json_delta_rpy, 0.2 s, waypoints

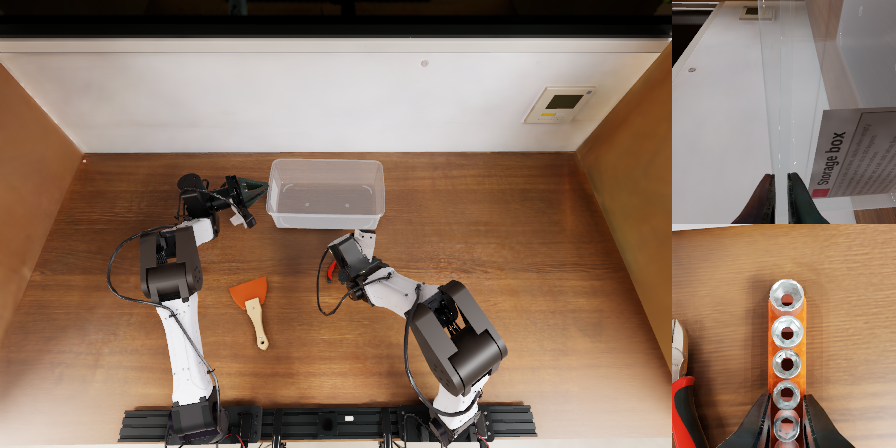R 377 -80 17, 56 -8 -83, -12 -99 2, 17. L 567 178 98, 34 -94 0, -2 -1 -100, 8. Camera 26 -8 896, 47 -1 -88, -1 -100 1

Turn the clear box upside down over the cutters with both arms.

{"right": {"position": {"x": 0.0, "y": 0.1, "z": 0.9}, "rotation": {"roll": 0.0, "pitch": 0.0, "yaw": 0.1}, "grip": 0.45}, "left": {"position": {"x": -0.2, "y": 0.0, "z": 0.1}, "grip": 0.00}}
